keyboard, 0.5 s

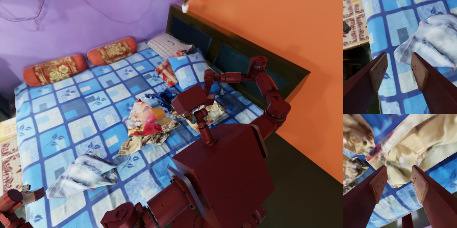R 247 959 828, -1 100 7, 100 1 -2, 34. L -690 908 203, -23 86 46, 94 8 33, 34. Camera 1127, 1 78 62, 100 -1 0

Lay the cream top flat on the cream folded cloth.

R> r66
